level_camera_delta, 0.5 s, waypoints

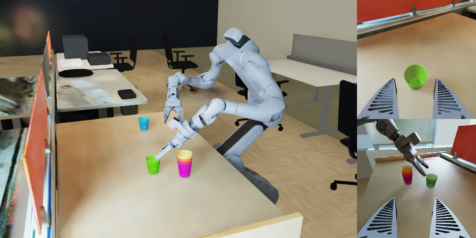R -31 675 1809, 1 50 -87, -100 0 -1, 92. L -91 741 1515, -68 71 19, 28 0 96, 97. Camera 864, 0 34 94, 100 0 0

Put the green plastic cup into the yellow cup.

R500500500500500500502 L466538511500500500501
